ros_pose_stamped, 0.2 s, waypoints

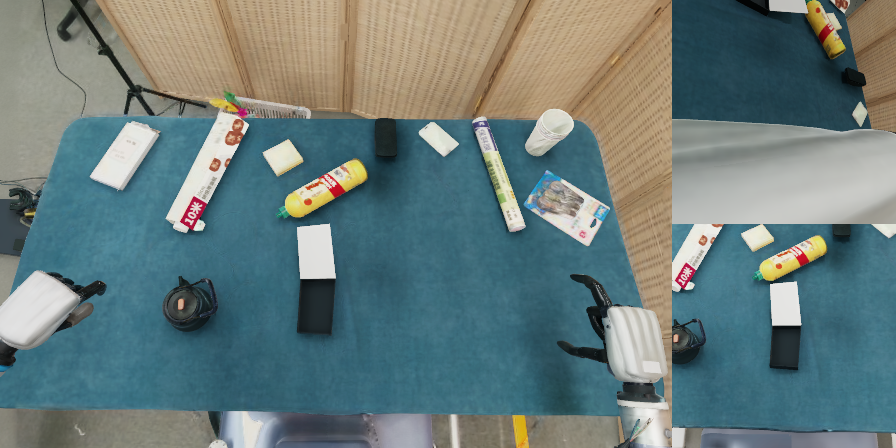R 351 -411 205, 44 62 -65, 85 -4 53, 104, tips -30 70 130, -37 163 128, -35 80 77, -48 80 63, -63 76 56. L 344 397 192, 20 -34 -92, 68 -62 39, 23, tips 11 100 104, 33 121 130, 34 76 83, 44 79 65, 61 78 58. Camera 230 -26 861, 37 2 -93, 4 -100 0
right_pose: {position: {x: 0.3510, y: -0.4107, z: 0.2049}, orientation: {x: -0.589, y: -0.690, z: -0.419, w: 0.038}}
right_gripper: {position: 0.1040}
right_thumb: {thumb_x: -0.0297, thumb_y: 0.0701, thumb_z: 0.1300}
right_index: {index_x: -0.0366, index_y: 0.1629, index_z: 0.1282}
right_middle: {middle_x: -0.0351, middle_y: 0.0798, middle_z: 0.0770}
right_ring: {ring_x: -0.0476, ring_y: 0.0801, ring_z: 0.0629}
right_little: {little_x: -0.0632, little_y: 0.0764, little_z: 0.0562}
left_pose: {position: {x: 0.3436, y: 0.3969, z: 0.1918}, orientation: {x: 0.900, y: 0.385, z: 0.027, w: 0.203}}
left_gripper: {position: 0.0226}
left_thumb: {thumb_x: 0.0115, thumb_y: 0.0996, thumb_z: 0.1039}
left_index: {index_x: 0.0326, index_y: 0.1213, index_z: 0.1302}
left_middle: {middle_x: 0.0343, middle_y: 0.0764, middle_z: 0.0830}
left_ring: {ring_x: 0.0440, ring_y: 0.0793, ring_z: 0.0654}
left_little: {little_x: 0.0608, little_y: 0.0776, little_z: 0.0581}

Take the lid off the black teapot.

left_pose: {position: {x: 0.3436, y: 0.3849, z: 0.1670}, orientation: {x: 0.946, y: 0.296, z: 0.027, w: 0.131}}
left_gripper: {position: 0.0220}
